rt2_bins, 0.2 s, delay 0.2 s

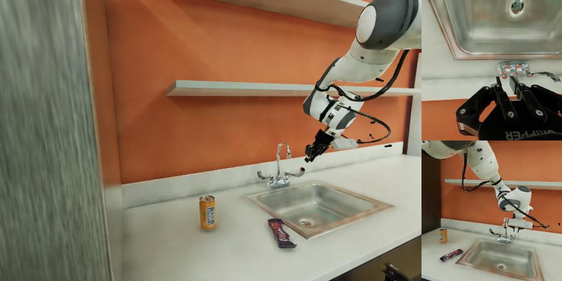R 672 -330 156, 53 7 -85, -8 100 3, 22. Camera -54 463 398, 92 -36 -14, -37 -93 -3

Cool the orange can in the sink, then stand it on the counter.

0 124 145 127 129 131 140 13
